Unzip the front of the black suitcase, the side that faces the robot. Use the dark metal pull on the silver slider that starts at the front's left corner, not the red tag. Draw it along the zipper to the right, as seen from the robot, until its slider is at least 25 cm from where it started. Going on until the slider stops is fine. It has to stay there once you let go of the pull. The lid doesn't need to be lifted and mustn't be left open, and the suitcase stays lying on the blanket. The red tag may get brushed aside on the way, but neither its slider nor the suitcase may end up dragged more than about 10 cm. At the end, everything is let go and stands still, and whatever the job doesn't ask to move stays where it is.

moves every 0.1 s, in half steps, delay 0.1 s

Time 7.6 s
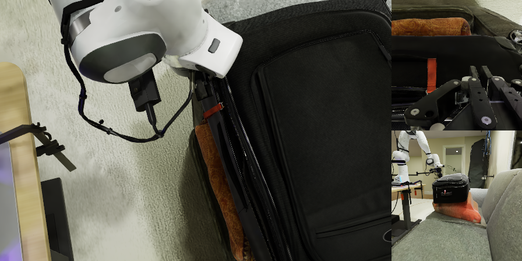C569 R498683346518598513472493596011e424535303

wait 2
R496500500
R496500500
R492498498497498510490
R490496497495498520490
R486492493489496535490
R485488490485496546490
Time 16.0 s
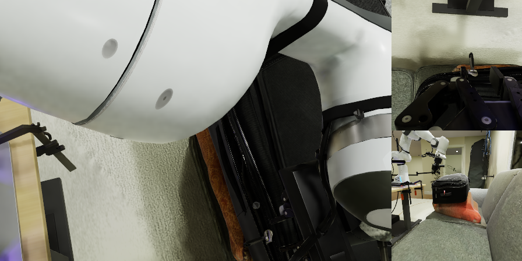C569 R525660273457590493471493596035e445547286

R497494501
R497498501
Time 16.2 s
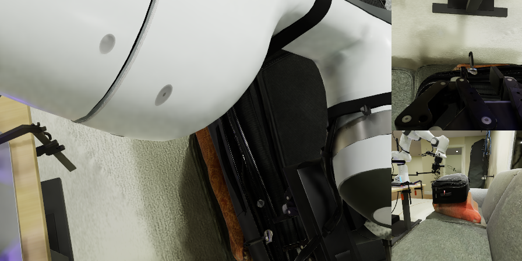C569 R525659273457590493471493596035e445547286

R497498501
R497498501
hold
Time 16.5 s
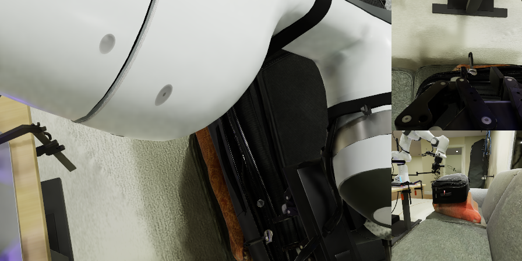C569 R525659273456590493471493596035e445547286

hold
hold
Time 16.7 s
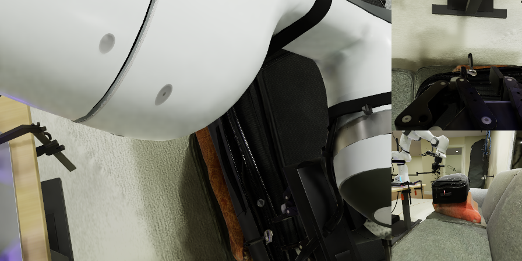C569 R525659273456590493471493596035e445547286

hold
hold
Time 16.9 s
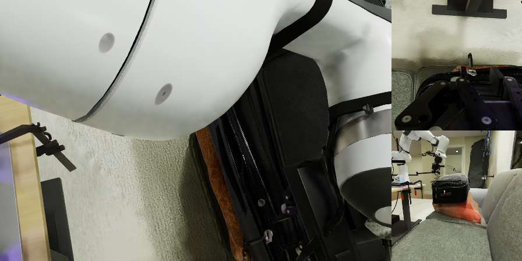C569 R525659273456590493471493596035e445547286

hold
hold
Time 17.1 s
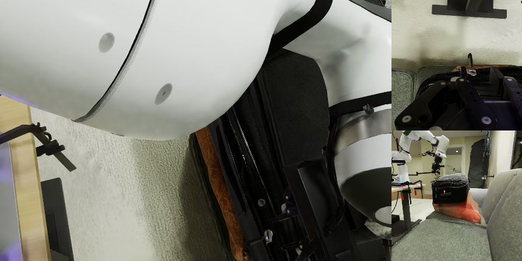C569 R525659273456590493471493596035e445547286

hold
hold
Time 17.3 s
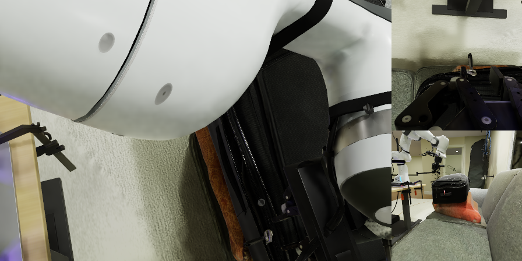C569 R525659273456590493471493596035e445547286

hold
hold
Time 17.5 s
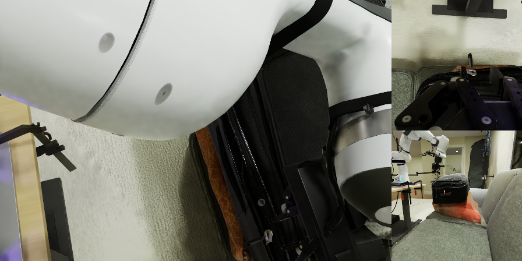C569 R525659273456590493471493596035e445547286

hold
hold
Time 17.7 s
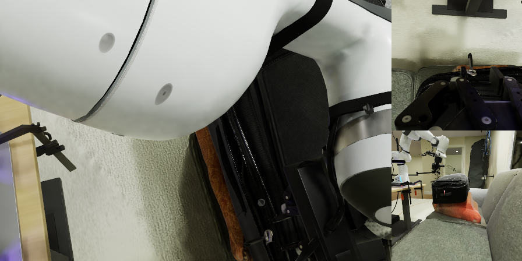C569 R525659273456590493471493596035e445547286

hold
hold
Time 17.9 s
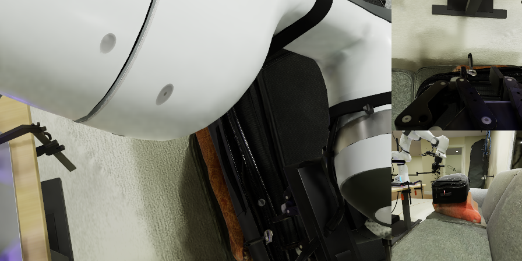C569 R525659273456590493471493596035e445548286

done
